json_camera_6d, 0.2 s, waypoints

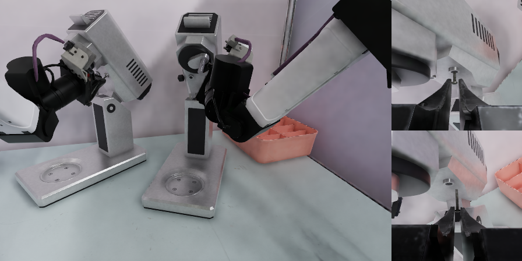R 37 -112 653, 3 -52 86, 91 36 18, 7. L -255 -139 660, 47 -59 66, 81 58 -5, 7. Camera 399, 2 -92 -38
{"right": {"position": [0.037, -0.112, 0.653], "rotation": [0.407, -0.774, -0.485, 0.913, 0.365, 0.183], "gripper": 0.007}, "left": {"position": [-0.255, -0.139, 0.660], "rotation": [0.352, -0.556, -0.753, 0.810, 0.584, -0.053], "gripper": 0.007}}

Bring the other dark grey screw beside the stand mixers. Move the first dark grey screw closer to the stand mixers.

{"right": {"position": [0.035, -0.122, 0.656], "rotation": [0.410, -0.775, -0.481, 0.912, 0.363, 0.193], "gripper": 0.000}, "left": {"position": [-0.249, -0.140, 0.657], "rotation": [0.499, -0.438, -0.748, 0.772, 0.617, 0.154], "gripper": 0.000}}
